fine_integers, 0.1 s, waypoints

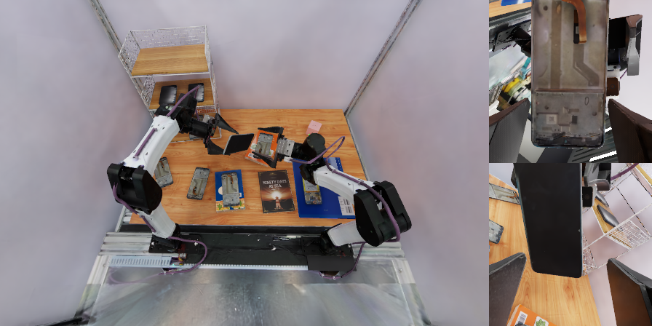R 323 -27 286, 16 98 11, 72 -19 66, 83. L 303 75 306, -2 -90 -44, 54 -38 75, 76. Camera -114 11 864, 51 2 -86, 2 -100 -1
32326,-2695,28556,-8750,-15951,-19148,8345,30325,7457,30563,19724,5616,-3796,7585

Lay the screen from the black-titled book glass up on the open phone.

32497,-2163,28064,-8947,-15849,-19250,8399,31169,7227,30803,19288,5103,-4163,6150
